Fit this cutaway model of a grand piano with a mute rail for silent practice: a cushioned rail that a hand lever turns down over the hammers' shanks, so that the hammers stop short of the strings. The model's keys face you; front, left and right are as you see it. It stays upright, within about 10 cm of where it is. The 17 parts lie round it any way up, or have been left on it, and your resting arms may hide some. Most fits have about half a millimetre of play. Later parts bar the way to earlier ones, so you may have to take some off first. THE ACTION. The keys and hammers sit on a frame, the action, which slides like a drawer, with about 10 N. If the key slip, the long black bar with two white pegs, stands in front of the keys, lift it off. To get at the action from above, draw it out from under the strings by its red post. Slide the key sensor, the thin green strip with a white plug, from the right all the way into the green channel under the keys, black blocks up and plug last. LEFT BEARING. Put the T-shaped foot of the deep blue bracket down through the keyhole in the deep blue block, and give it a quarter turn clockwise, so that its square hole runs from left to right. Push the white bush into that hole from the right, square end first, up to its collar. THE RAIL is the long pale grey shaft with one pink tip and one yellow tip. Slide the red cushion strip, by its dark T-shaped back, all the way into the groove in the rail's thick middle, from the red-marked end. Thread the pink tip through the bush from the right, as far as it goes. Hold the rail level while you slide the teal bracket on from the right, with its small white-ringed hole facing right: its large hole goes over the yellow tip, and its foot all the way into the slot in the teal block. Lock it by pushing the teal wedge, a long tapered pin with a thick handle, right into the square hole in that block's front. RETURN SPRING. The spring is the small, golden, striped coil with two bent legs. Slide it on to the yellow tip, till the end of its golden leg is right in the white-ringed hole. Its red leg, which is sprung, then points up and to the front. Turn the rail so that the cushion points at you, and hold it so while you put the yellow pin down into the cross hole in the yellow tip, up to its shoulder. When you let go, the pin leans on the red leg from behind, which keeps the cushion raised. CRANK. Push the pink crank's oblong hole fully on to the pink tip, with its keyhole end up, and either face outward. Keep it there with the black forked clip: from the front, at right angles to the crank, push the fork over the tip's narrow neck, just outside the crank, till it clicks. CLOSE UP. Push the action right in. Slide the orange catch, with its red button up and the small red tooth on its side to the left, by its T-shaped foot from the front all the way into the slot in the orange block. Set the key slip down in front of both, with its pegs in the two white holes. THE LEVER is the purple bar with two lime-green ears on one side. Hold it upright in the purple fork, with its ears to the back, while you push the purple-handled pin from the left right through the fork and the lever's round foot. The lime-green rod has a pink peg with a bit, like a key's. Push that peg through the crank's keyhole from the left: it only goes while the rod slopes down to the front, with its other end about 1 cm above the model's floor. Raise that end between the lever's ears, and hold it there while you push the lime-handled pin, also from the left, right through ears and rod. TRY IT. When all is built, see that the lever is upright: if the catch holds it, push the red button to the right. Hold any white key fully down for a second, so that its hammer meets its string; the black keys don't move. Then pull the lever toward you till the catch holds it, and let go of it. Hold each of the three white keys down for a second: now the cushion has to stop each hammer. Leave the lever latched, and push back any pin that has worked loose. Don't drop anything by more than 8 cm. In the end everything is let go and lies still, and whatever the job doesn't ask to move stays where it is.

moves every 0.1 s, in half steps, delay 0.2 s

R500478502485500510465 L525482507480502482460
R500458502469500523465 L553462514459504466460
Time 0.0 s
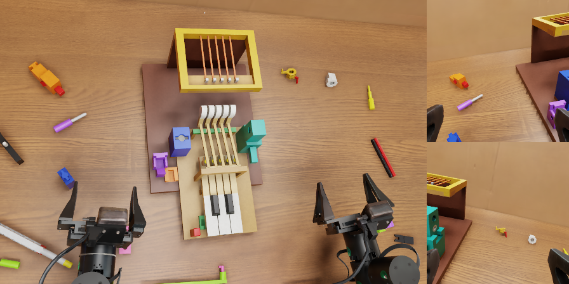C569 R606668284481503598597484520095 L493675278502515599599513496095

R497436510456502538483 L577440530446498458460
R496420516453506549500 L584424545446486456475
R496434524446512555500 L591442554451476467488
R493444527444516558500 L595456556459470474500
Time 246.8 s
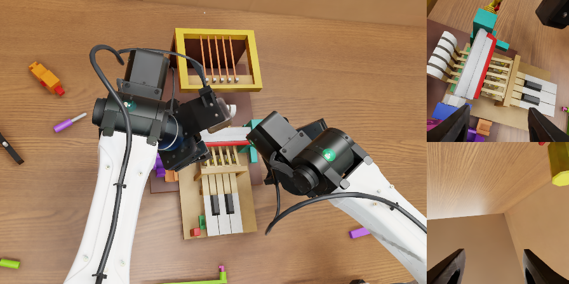C569 R599660299561565545462474589051 L538665293563578504532479408050

R594544447516588542500 L504570388497520572500
R588550449516590540500 L490572384502522579500
R579556452516590538500 L471576394512524580500
R575560454516590536500 L458580405520524578500
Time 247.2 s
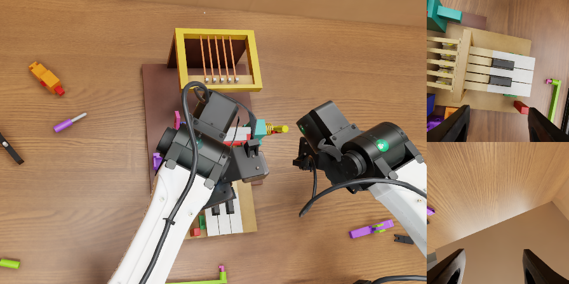C569 R614661294562573528505460592051 L544672276540592494522484404050

R569562459517590534500 L453580445520514560500
R566564463519592532500 L456580477516504540500
R562564464519592530500 L464568498511496525500
R558564462519592530500 L472556499508494517500
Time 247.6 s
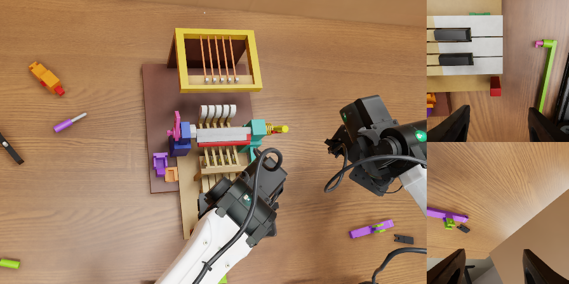C569 R629666289558581509551455573051 L543683260508600495508494401050

R554564459519592528500 L480538498505496515500
R553564457519592528500 L483528494503496512500
R549562455519592526500 L485522494501498510500
R547560455519592526500 L485522492501498510500
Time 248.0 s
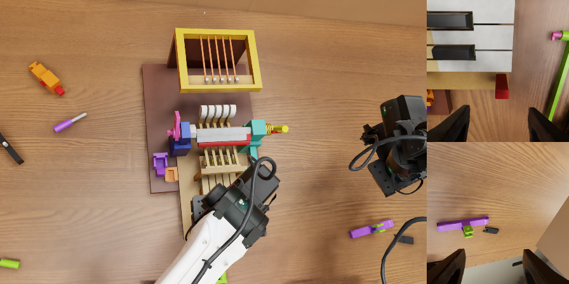C569 R642673284547588495585456528051 L541688261504600499510499401050

R543558452520594524500 L485522492501498510500
R541556452520594524500 L485522492501498510500
R537556450520594524500 L488516495501498508500
R535556449520594524500 L492508499
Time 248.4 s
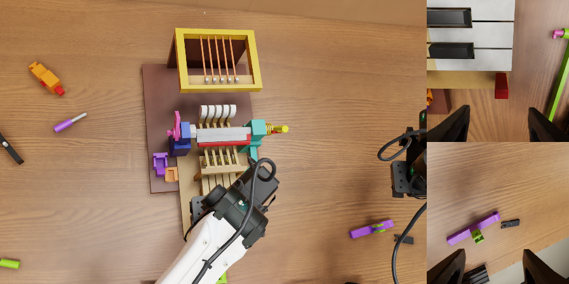C569 R652678280536592488591462485051 L540690260502600499510499401050

R531554449520594524500 L496506500
R527552449520594524500
R525552448520594524500
R523552448520596524500
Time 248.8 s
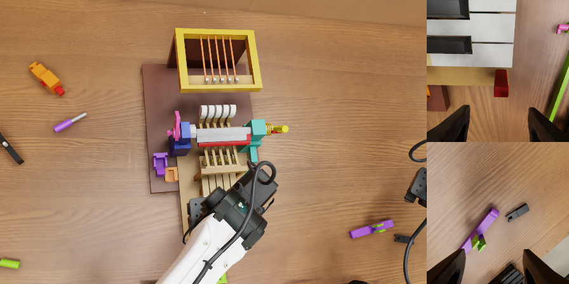C569 R662683272522597487571475434051 L539691260499600500511500401050

R522552448520596522500
R520552448520596522500
R516558445520596524500
R516564445522596524500
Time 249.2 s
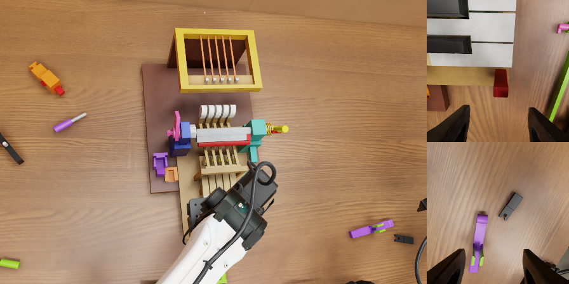C569 R671688264511599492532489406051 L539691260499600500511500401050

R502578458518574522500
R489590473512552521500
R475586485506528523500
R471578489500516522500
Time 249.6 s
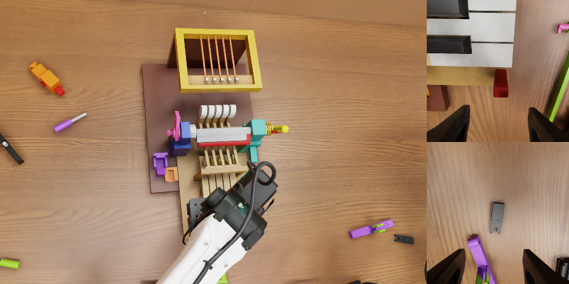C569 R677694257508600500495500400051 L539691260499600500511500401050

R473558491498510518500
R475542489498508516500
R475534489498506516500
R475532489498504516500
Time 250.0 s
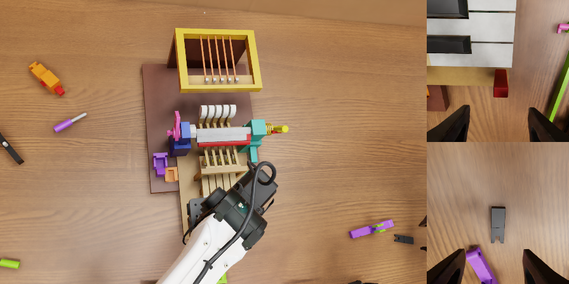C569 R676701257505600501487502401051 L539691260499600500511500401050

R475532489499504514500
R477532490499504514500
R481526492499504512500
R490514497501504508500
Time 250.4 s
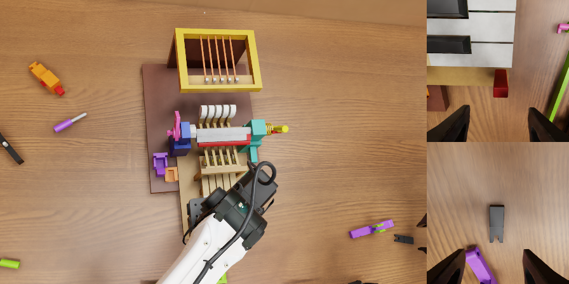C569 R675702257503600501487501401051 L539691260499600500511500401050

R496506500
hold
hold
hold
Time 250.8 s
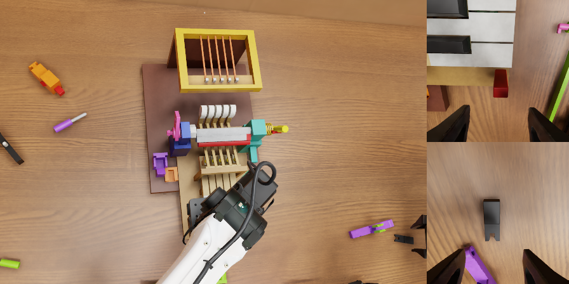C569 R673705256498600501485501401051 L539691260499600500511500401050

L500510500
L502522500
L500530498
L498534496
L498520496
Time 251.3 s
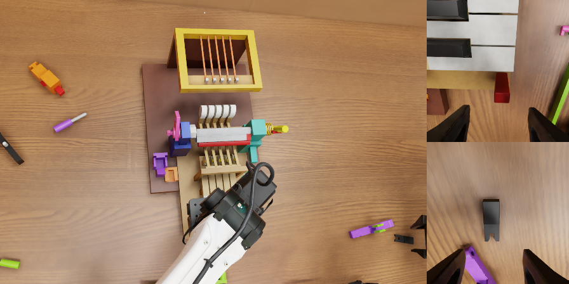C569 R673705256498600501485500401051 L539694260500600500511500401050

L498518498
L500518500
L498520498
L496512498
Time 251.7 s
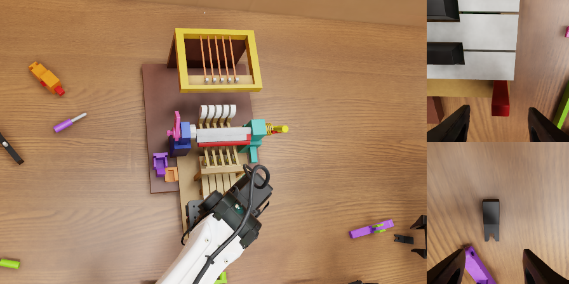C569 R673705256498600501485500401051 L539698260500600500511500401050

L498510500
L500512500
L500516500
L498516500
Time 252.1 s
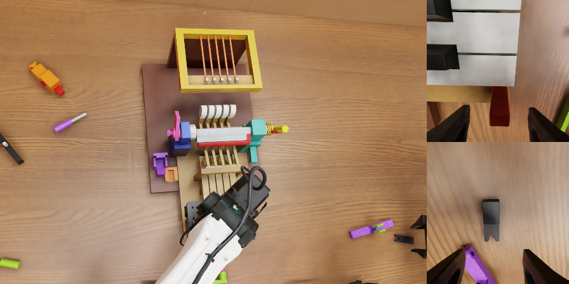C569 R673705256498600501485500401051 L539700260500600500511500401050

L500510500
L498504498
hold
hold
